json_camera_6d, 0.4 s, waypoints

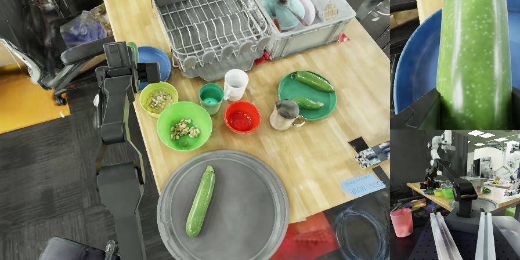R -206 -193 857, -9 -39 92, 99 -11 6, 37. Camera 743, 0 -42 -91
{"arm": {"position": [-0.206, -0.193, 0.857], "rotation": [-0.075, -0.916, -0.395, 0.993, -0.105, 0.055], "gripper": 0.037}}

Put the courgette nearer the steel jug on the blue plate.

{"arm": {"position": [-0.205, -0.192, 0.852], "rotation": [-0.075, -0.918, -0.389, 0.993, -0.105, 0.056], "gripper": 0.070}}
